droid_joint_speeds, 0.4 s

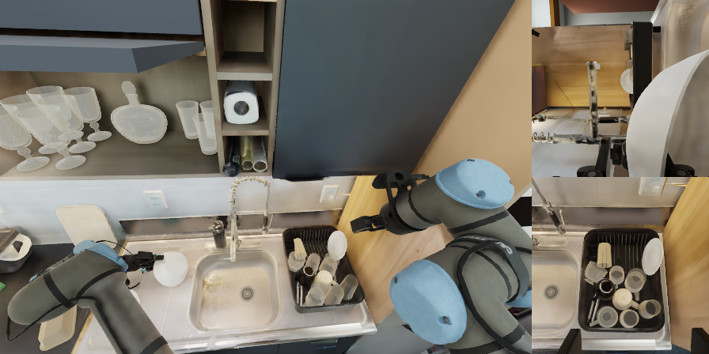R joints -73 -55 -112 -79 82 14, 374 -325 719, 44 -3 -90, 1 -100 4, 88. L joints -45 -168 -51 -147 44 -87, 602 402 247, 0 -100 5, 0 -5 -100, 39. Camera 43 12 1183, 77 -10 -63, -9 -99 4

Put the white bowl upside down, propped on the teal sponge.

[0.00, 0.00, 0.00, 0.00, 0.00, 0.00, 0.00, 0.03, 0.18, -0.22, 0.53, 0.04, -0.34, 0.27]
